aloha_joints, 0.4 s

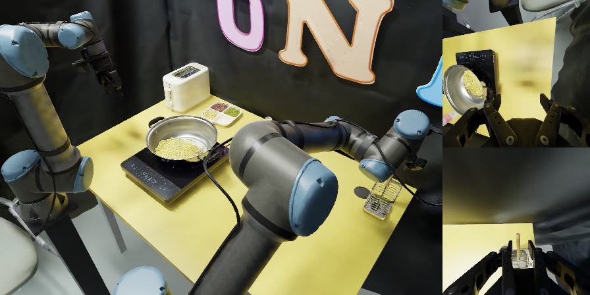R joints -102 -131 -72 -35 97 -10, 830 -580 181, 57 0 -82, 0 -100 0, 39. L joints -49 -88 -108 -84 77 222, 437 437 225, 1 -26 -96, 0 96 -26, 87. Camera -120 -666 912, 56 52 -65, 67 -75 -2
[-0.848, -1.529, -1.885, -1.464, 1.345, 3.874, 1.00, -1.776, -2.280, -1.250, -0.613, 1.700, -0.177, 0.45]

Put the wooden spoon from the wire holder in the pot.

[-0.848, -1.529, -1.885, -1.464, 1.345, 3.874, 1.00, -1.776, -2.288, -1.250, -0.608, 1.707, -0.188, 0.32]
